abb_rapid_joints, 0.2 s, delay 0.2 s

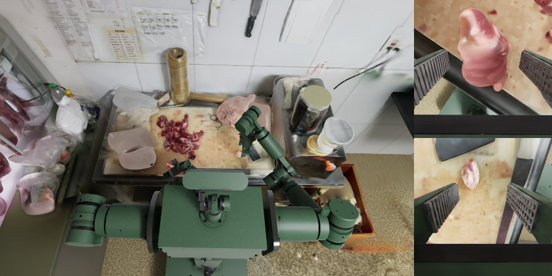R joints 154 -108 52 66 32 -123 -44, 456 -174 136, 1 1 -100, -99 -11 -1, 62. L joints -89 -115 154 -102 42 122 -77, 369 186 46, 34 22 -91, 55 -83 0, 85. Camera -181 28 1309, 52 -1 -86, 1 -100 2
T_ROB_R: MoveAbsJ [154.0,-108.3,52.0,66.0,32.1,-122.8,-43.8], vmax, fine, tool0;
T_ROB_R: g_MoveTo 61.7;
T_ROB_L: MoveAbsJ [-89.0,-114.8,154.4,-102.2,41.8,121.5,-77.2], vmax, fine, tool0;
T_ROB_L: g_MoveTo 85.2;

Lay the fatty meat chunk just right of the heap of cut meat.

T_ROB_R: g_MoveTo 63.7;
T_ROB_L: MoveAbsJ [-87.8,-114.7,153.2,-101.8,42.9,119.4,-76.3], vmax, fine, tool0;
T_ROB_L: g_MoveTo 51.2;
